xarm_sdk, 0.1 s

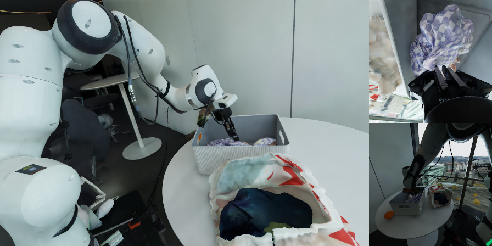R 653 169 133, 24 -21 -95, 60 80 -2, 21. Camera 188 -392 556, 36 85 -40, 87 -46 -20
arm.set_servo_cartesian([653.2, 168.7, 133.1, -178.8, 18.6, 143.5])
arm.set_gripper_position(198)

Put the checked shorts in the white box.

arm.set_servo_cartesian([663.7, 167.2, 129.1, -179.6, 18.2, 142.3])
arm.set_gripper_position(598)
